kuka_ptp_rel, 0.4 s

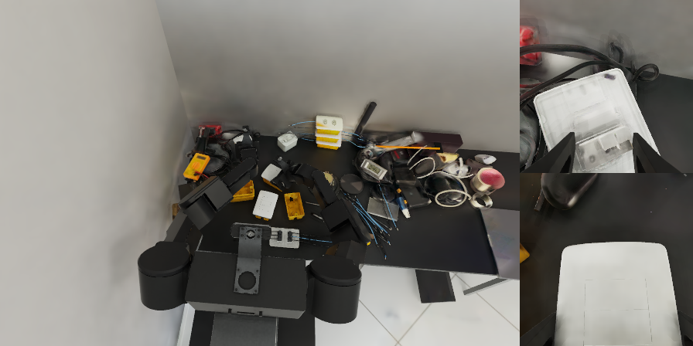R joints -42 19 42 -62 -37 36 44, 554 -66 57, 35 59 -73, 86 -50 0, 80. L joints 51 -2 -54 55 42 51 -35, 671 80 114, 79 15 -60, 19 -98 1, 42. Camera -173 -35 1221, 53 3 -85, 7 -100 1

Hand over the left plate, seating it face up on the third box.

R: GRIP(64.5)
L: PTP_REL {A1 0.39, A2 0.06, A3 0.01, A4 -0.18, A5 0.02, A6 -0.05, A7 -0.29}
L: GRIP(25.6)
